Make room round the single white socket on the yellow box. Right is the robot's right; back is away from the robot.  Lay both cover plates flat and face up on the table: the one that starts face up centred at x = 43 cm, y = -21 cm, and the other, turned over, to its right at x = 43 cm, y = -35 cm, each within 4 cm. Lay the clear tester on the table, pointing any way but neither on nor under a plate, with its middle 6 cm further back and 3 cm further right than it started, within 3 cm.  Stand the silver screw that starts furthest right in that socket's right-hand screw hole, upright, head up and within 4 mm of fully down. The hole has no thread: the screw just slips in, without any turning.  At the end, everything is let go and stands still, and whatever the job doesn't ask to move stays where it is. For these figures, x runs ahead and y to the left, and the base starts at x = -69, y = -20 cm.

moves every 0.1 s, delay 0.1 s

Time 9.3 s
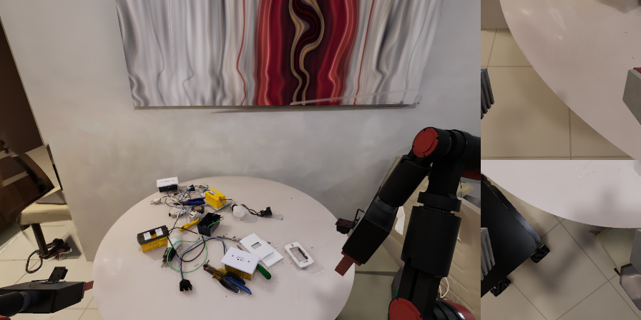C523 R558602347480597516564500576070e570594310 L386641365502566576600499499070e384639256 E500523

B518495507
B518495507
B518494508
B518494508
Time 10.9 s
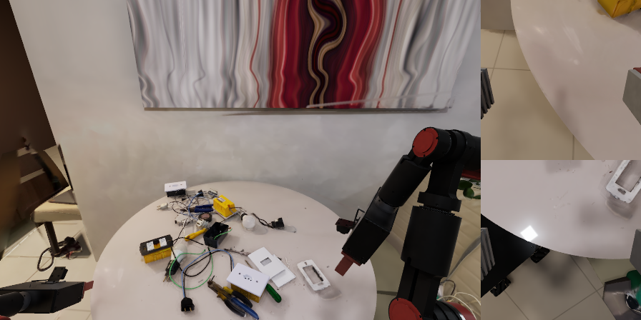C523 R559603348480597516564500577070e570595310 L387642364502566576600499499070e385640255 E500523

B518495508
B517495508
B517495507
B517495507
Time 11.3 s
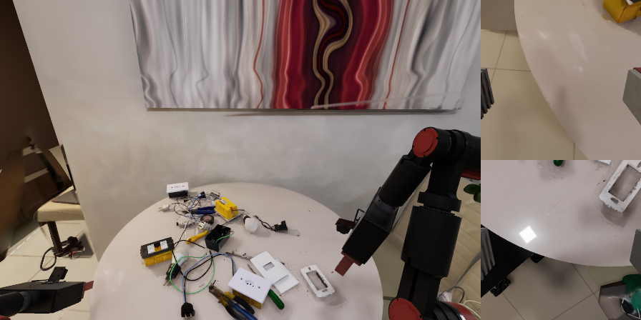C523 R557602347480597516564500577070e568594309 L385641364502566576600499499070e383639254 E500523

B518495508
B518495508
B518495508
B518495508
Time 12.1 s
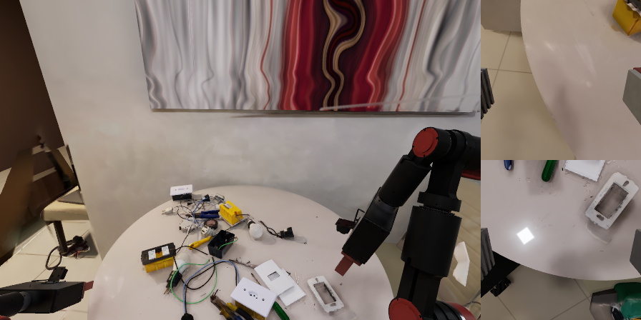C522 R557597350480597516563500578070e569589312 L384637364500566576600499501070e385634254 E500523

B517496508
B517496508
B518496508
B518496508
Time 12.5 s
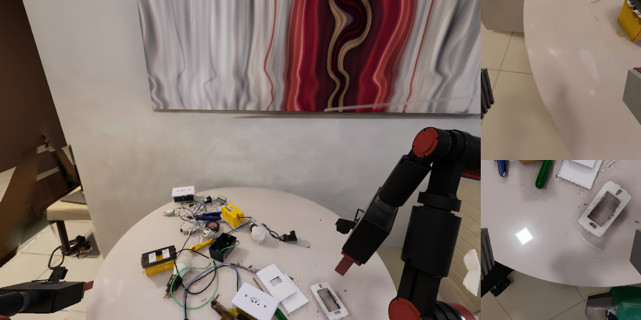C523 R561603349480597516563500578070e573595311 L389643363501566576600499500070e389641254 E500523

B518496508
B518496508
B518497508
B518497508
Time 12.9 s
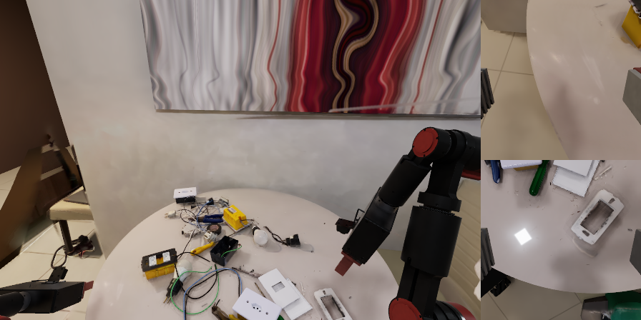C522 R556601349480597516562500578070e569593311 L384641362500566576600499501070e385639252 E500523

B518497508
B518497507
B519497507
B519497508
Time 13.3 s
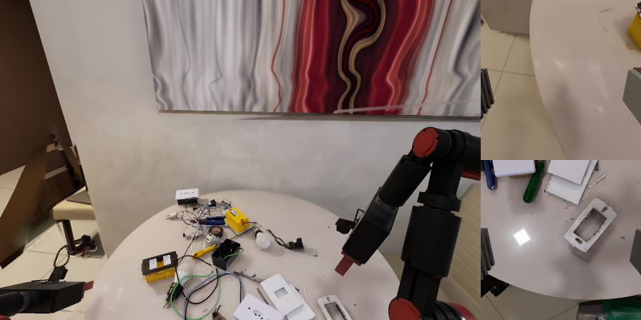C523 R562603349480597516563500578070e574595312 L390643364501566576600499500070e389641254 E500523

B519497508
B518497508
B518497508
B518498508
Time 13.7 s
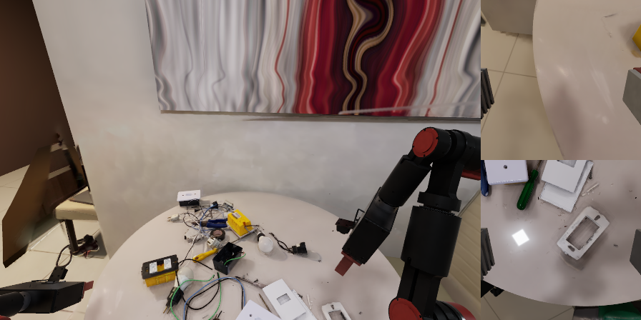C523 R559602350480597516563500578070e571594312 L387642364500566576600499501070e387639254 E500523

B518498508
B519498508
B519497508
B519497507
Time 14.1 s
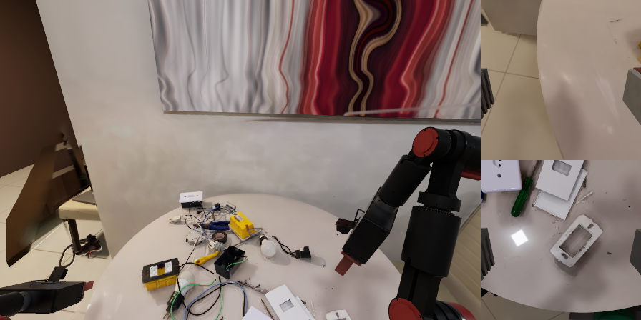C523 R557604348480597516564500577070e569596310 L386644365502566576600499499070e384641255 E500523

B518497507
B518497507
B518497508
B518497508
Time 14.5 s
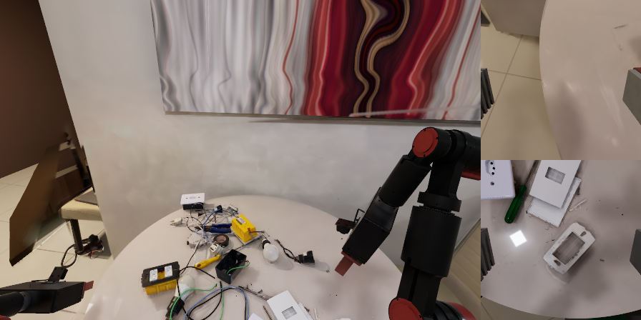C523 R562603346480597516563500578070e574595308 L390643360500566576600499501070e390640250 E500523

B518497508
B518497508
B519497508
B519498508
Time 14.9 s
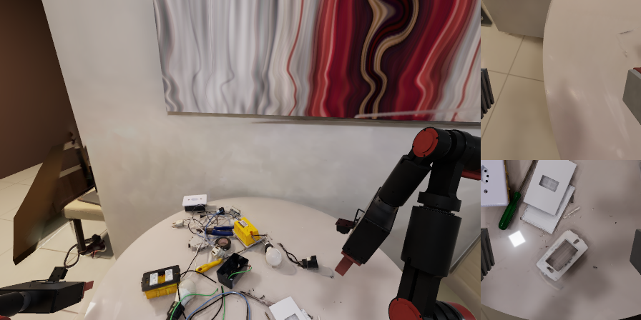C522 R558601346480597516564500577070e569593309 L386641363501566576600499499070e384638253 E500523

B519498508
B519498508
B518497508
B518497508
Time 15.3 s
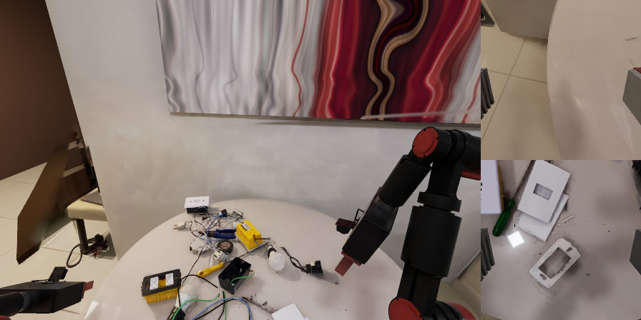C522 R560602350480597516564500577070e571594313 L388641366501566576600499499070e387639257 E500523

B513498505
B509499503
hold
hold
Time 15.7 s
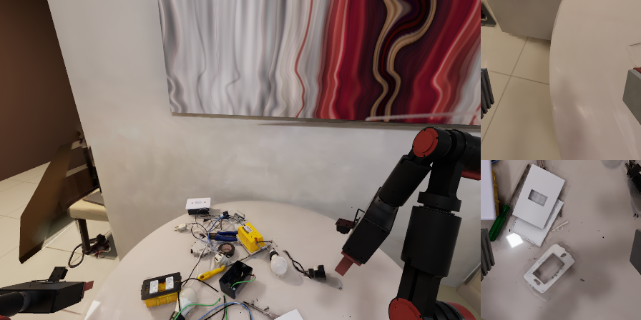C522 R559602346480597516563500577070e571594309 L387642361501566576600499500070e387639252 E500523

hold
hold
E390662
E390662
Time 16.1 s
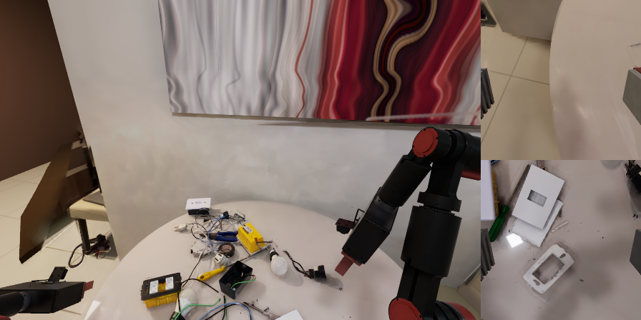C522 R559602346480597516563500577070e571594309 L387642361501566576600499500070e387639252 E495531

E435616
E484546
E499509
hold
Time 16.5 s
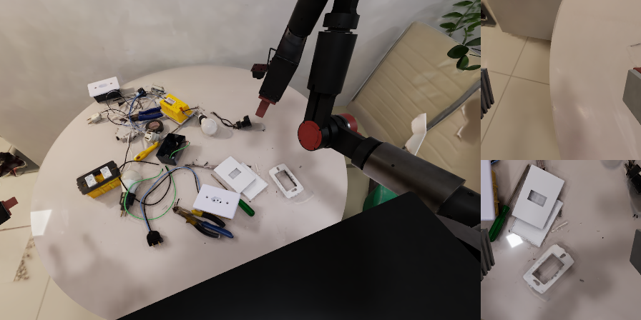C555 R513593358476597507531500595070e538585327 L347633309473566571593499536070e387630207 E478555

hold
R500499500495522502476
R500499500489543504476
R500500500488547504485
